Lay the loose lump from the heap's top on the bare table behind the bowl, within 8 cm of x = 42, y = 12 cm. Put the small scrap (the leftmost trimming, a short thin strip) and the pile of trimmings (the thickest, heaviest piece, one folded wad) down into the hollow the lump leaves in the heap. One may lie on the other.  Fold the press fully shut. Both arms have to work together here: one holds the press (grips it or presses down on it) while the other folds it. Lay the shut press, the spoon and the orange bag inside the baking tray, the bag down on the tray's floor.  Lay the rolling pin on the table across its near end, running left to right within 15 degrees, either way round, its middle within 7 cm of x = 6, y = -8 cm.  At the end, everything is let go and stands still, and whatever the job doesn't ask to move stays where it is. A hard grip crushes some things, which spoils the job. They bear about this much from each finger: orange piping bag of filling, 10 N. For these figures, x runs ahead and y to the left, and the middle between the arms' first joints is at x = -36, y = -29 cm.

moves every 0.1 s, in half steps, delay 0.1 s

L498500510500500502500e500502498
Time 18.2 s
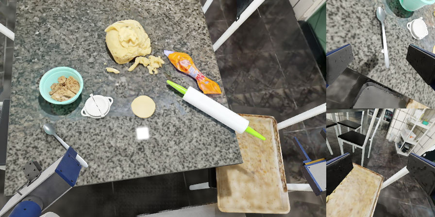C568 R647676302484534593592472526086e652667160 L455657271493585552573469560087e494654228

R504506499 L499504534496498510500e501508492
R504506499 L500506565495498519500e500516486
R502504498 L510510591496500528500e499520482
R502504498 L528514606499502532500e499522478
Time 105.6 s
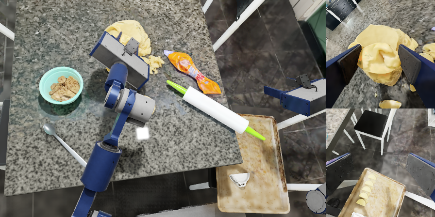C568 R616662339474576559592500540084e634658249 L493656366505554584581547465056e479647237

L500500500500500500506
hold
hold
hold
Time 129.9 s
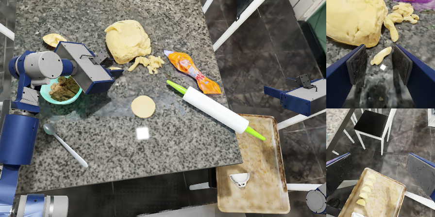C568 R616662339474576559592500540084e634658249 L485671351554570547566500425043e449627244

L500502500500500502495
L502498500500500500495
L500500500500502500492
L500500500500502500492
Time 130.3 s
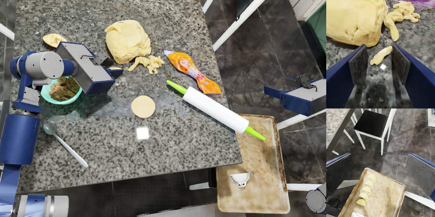C568 R616662339474576559592500540084e634658249 L485672351553571547565500424038e449627244

L500500500500500500492
L500500500500500500492
L500500500500500500492
L500500500500500500492
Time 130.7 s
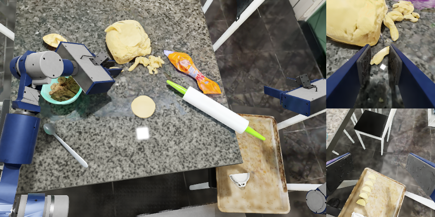C568 R616662339474576559592500540084e634658249 L485672351553571546565500424026e449626244

L500502500500500500492
L500500500500500500492
L500500500500500500492
L500500500500500500492
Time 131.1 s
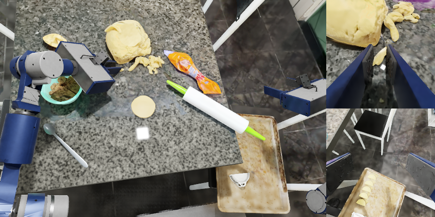C568 R616662339474576559592500540084e634658249 L485672351553570547565501424019e449626244

L500500500500500500492
L500500500500500500493
L500500500500500500493
L500500500500500500495
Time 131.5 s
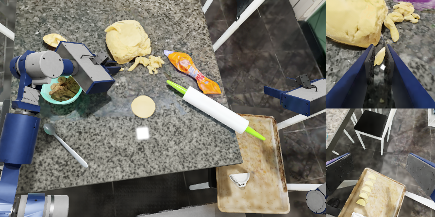C568 R616662339474576559592500540084e634658249 L485672351553570547565501424015e449626244

L500500500500500500506
hold
hold
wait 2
L500500500500500500514
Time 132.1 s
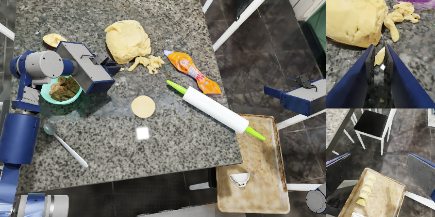C568 R616662339474576559592500540084e634658249 L485672351553570547565501424015e449626244

L500500500500500500509
hold
hold
hold
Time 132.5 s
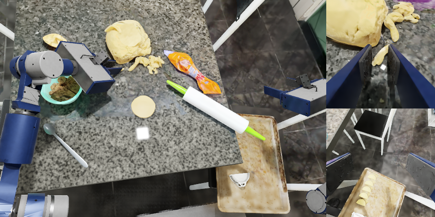C568 R616662339474576559592500540084e634658249 L485672351553570547565501424024e449626244

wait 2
L500502500
L500504500
hold
L500504500
L500502500500500500495
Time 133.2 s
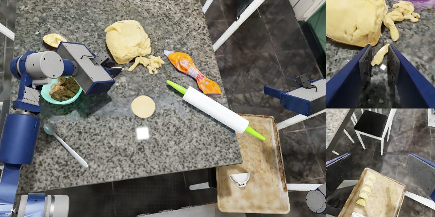C568 R616662339474576559592500540084e634658249 L485672351554570547565501424024e449626244

L500502500500500500495
L500502500500500500492
L498502500500500500492
L500500500500500500492
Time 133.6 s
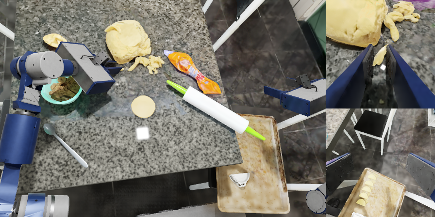C568 R616662339474576559592500540084e634658249 L485672351554570547565501424019e450626244

L500500500500500500492
L500500500500500500493
L500500500500500500506
hold
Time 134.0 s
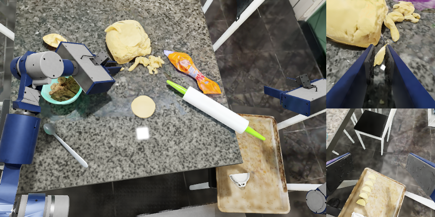C568 R616662339474576559592500540084e634658249 L485672351554570547565501424016e449626244

hold
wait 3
L499490496
L497478493
L497476491
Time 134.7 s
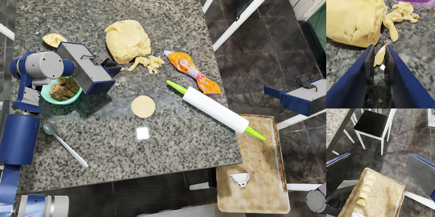C568 R616662339474576559592500540084e634658249 L485671350554570547565500424016e449627243

L497476493500496500500
L496476497502482502500
L496476499503470505500
L496476499505468505500
